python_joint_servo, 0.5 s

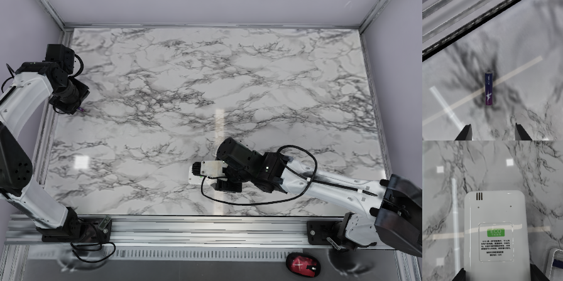R joints 63 98 61 -21 -13 -21, 159 -16 73, 4 55 -83, 100 -6 0, 54. L joints 1 111 83 -54 -12 -60, 395 436 68, 15 22 -96, 87 -49 3, 38. Camera 20 -7 863, 30 0 -95, 1 -100 0
right.servo_j([1.091, 1.717, 1.060, -0.372, -0.233, -0.361])
right.gripper.move(0.054)
left.servo_j([0.010, 1.936, 1.453, -0.939, -0.214, -1.050])
left.gripper.move(0.038)

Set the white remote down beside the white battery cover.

right.servo_j([1.101, 1.800, 0.978, -0.253, -0.234, -0.381])
right.gripper.move(0.044)
left.servo_j([0.006, 1.949, 1.461, -0.961, -0.241, -1.050])
left.gripper.move(0.037)
